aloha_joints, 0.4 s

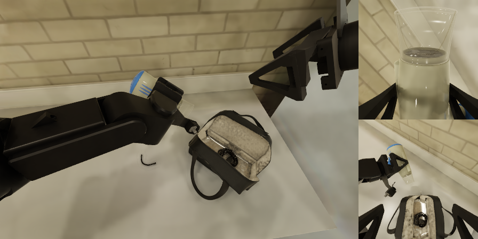R joints -135 53 96 -75 -122 15 74, 581 -260 411, 56 58 -60, 72 -70 0, 99. L joints 129 -3 -111 77 49 -36 -55, 671 -62 256, 88 -5 -48, -38 55 -75, 68. Torso joints 140. Base. Camera 340 -90 569, 63 -3 -78, -5 -100 0
[2.257, -0.054, -1.940, 1.338, 0.861, -0.624, -0.952, 0.68, -2.362, 0.920, 1.678, -1.308, -2.126, 0.261, 1.287, 0.99, 0.140, 0.000, 0.000, 0.000]

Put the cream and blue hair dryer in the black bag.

[2.276, -0.054, -1.935, 1.441, 0.601, -0.582, -0.834, 0.27, -2.344, 0.920, 1.659, -1.308, -2.121, 0.259, 1.289, 1.00, 0.140, 0.000, 0.000, 0.000]
